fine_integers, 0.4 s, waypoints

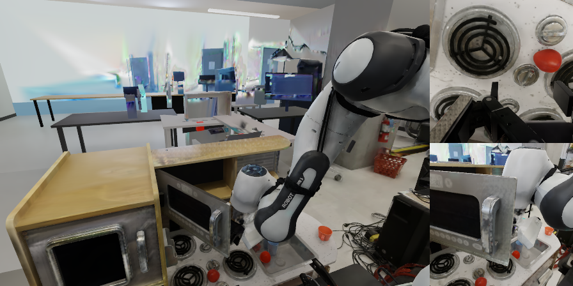R 541 88 123, 17 12 -98, -42 91 4, 65. Camera 6 306 720, 90 -27 -33, -29 -96 0
54095,8813,12348,-6237,28768,1200,6506

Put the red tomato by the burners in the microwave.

52684,13446,8844,-6353,28985,3205,6477
